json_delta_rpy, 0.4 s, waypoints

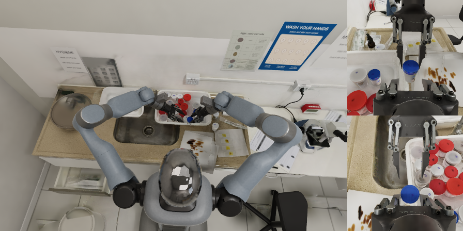R 481 -68 143, 4 50 -87, 100 -8 0, 39. L 486 -19 148, -7 -74 -67, -100 8 1, 50. Camera -110 22 1268, 48 2 -88, 6 -100 1

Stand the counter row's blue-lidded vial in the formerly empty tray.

{"right": {"position": {"x": 0.6, "y": -0.9, "z": 0.1}, "rotation": {"roll": 0.0, "pitch": 0.2, "yaw": -0.2}, "grip": 0.20}, "left": {"position": {"x": -0.4, "y": -4.0, "z": -3.8}}}
